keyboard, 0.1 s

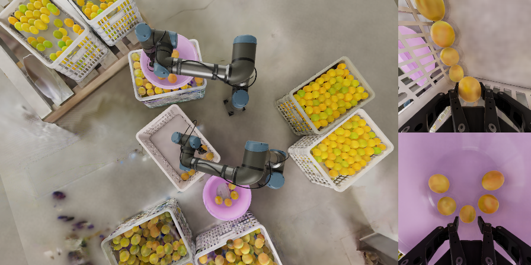R -260 1104 537, 0 100 0, -14 0 -99, 53. L 47 1398 -14, 59 76 -25, -36 53 76, 52. Camera 1473, 1 100 8, 100 -1 0

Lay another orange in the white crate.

R> f3 z13 L> x40
